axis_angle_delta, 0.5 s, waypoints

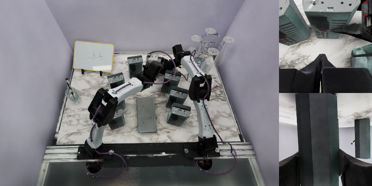R 547 -73 92, 13 69 -72, -98 21 2, 59. L 450 -19 152, 85 -11 -51, -13 -99 -1, 3. Camera -146 61 940, 50 -1 -87, -2 -100 1

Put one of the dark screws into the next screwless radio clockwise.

right position: 0.0 0.0 0.0; rotation: -0.76 0.60 -0.26 0.1; gripper: 4.8
left position: 5.5 -3.6 8.4; rotation: -0.32 -0.94 -0.08 15.7; gripper: 0.0
